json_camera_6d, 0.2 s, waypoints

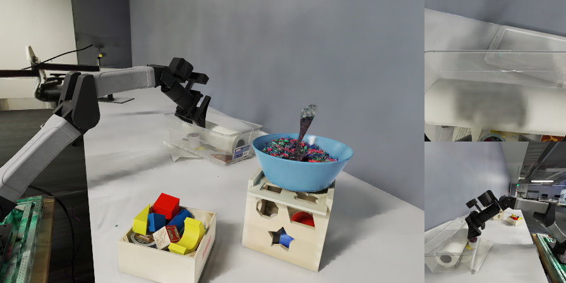R -57 -57 977, 52 41 75, 72 26 -64, 64. Camera 361, 5 -95 -32
{"arm": {"position": [-0.057, -0.057, 0.977], "rotation": [0.462, -0.872, 0.162, 0.719, 0.261, -0.645], "gripper": 0.064}}

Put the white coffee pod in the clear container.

{"arm": {"position": [-0.060, -0.058, 0.975], "rotation": [0.461, -0.871, 0.173, 0.721, 0.254, -0.645], "gripper": 0.063}}
